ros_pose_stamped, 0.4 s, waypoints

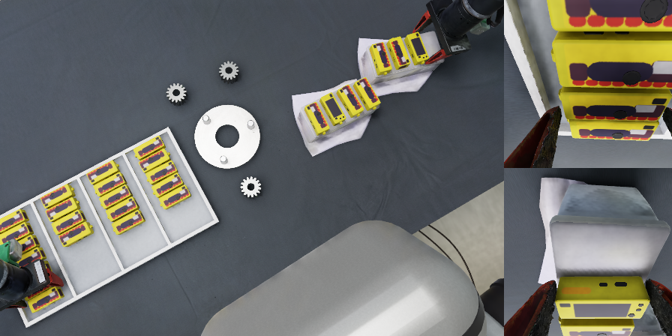R 361 -495 84, 7 26 -96, -96 28 0, 60. L 364 399 26, -31 3 -95, -6 -100 -1, 72. Camera 217 8 919, 15 -10 -98, -55 -84 0
right_pose: {position: {x: 0.3615, y: -0.4951, z: 0.0840}, orientation: {x: -0.595, y: 0.792, z: 0.081, w: 0.107}}
right_gripper: {position: 0.0599}
left_pose: {position: {x: 0.3643, y: 0.3991, z: 0.0256}, orientation: {x: -0.987, y: 0.030, z: 0.158, w: 0.009}}
left_gripper: {position: 0.0720}

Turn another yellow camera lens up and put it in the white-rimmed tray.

right_pose: {position: {x: 0.3606, y: -0.4943, z: 0.1120}, orientation: {x: -0.597, y: 0.791, z: 0.081, w: 0.108}}
right_gripper: {position: 0.0466}
left_pose: {position: {x: 0.3637, y: 0.3983, z: 0.0440}, orientation: {x: -0.987, y: 0.031, z: 0.159, w: 0.007}}
left_gripper: {position: 0.0726}
